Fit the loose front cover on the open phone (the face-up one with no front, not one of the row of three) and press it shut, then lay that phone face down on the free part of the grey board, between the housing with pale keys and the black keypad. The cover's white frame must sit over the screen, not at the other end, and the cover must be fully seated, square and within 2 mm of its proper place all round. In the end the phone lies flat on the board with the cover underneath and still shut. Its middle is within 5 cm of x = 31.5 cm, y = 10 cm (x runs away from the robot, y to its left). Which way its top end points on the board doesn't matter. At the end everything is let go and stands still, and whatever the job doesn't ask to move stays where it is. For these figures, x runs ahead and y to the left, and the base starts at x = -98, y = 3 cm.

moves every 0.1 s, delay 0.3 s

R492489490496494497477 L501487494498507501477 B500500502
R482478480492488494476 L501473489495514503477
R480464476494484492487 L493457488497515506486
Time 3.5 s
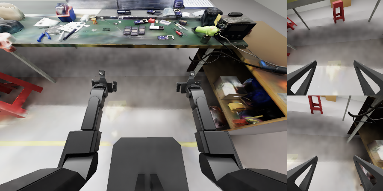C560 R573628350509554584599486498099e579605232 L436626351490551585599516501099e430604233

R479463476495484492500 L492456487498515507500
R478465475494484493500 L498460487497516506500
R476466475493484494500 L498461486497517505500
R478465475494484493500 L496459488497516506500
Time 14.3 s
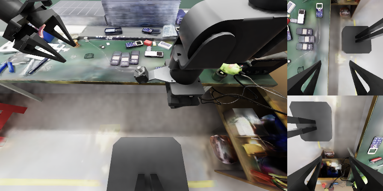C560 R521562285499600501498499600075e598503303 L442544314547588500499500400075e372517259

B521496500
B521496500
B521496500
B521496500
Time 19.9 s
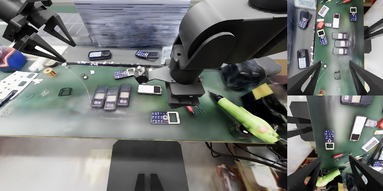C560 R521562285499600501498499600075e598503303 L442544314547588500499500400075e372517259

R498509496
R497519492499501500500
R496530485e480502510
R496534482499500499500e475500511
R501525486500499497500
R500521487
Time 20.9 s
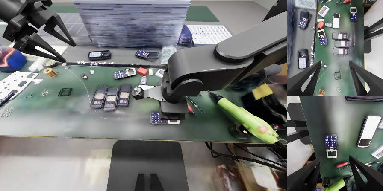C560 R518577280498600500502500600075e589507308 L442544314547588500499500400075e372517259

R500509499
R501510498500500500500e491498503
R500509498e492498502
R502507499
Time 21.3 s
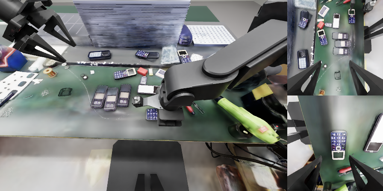C560 R518583278499600499501501600075e584507310 L442544314547588500499500400075e372517259

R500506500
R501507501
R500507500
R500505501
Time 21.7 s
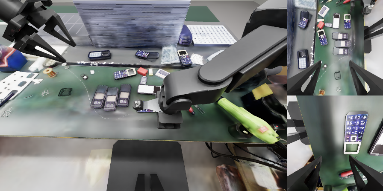C560 R518586277499600499501501600075e581508311 L442544314547588500499500400075e372517259

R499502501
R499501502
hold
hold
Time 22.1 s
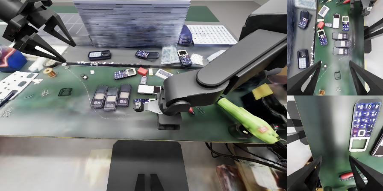C560 R518588277499600499501501600075e581509311 L442544314547588500499500400075e372517259

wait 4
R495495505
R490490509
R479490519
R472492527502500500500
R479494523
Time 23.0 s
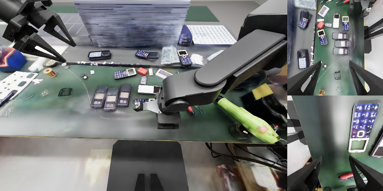C560 R517588277499600498501502600075e580509311 L442544314547588500499500400075e372517259

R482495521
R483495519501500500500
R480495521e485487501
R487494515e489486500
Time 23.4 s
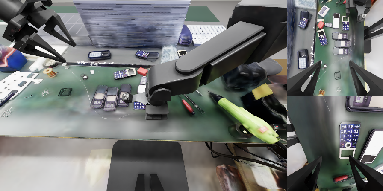C560 R509587284499600499500501600075e574507312 L442544314547588500499500400075e372517259

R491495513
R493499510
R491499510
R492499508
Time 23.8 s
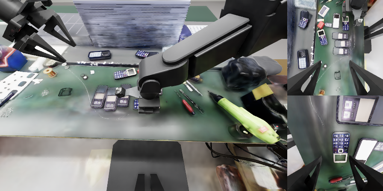C560 R504586289499600500499500600075e570505313 L442544314547588500499500400075e372517259

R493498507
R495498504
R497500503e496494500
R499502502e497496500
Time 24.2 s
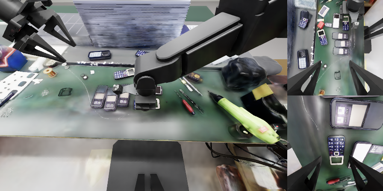C560 R501587293500600500499500600075e568505313 L442544314547588500499500400075e372517259

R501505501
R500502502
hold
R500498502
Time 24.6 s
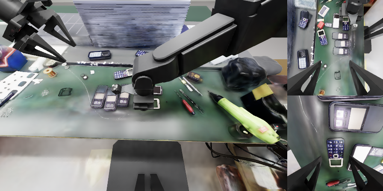C560 R500588293499600500500500600075e567505313 L442544314547588500499500400075e372517259

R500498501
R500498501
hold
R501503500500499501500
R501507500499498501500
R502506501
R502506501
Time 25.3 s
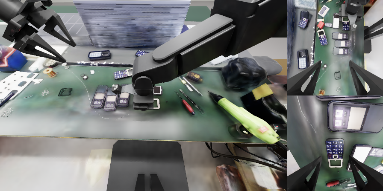C560 R499589293499600500499500600075e566505313 L442544314547588500499500400075e372517259

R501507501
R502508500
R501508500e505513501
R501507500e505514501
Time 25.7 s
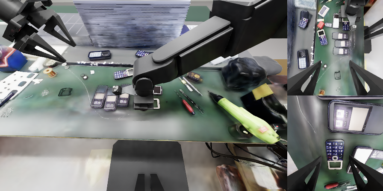C560 R499590293499600500498500600075e566506313 L442544314547588500499500400075e372517259

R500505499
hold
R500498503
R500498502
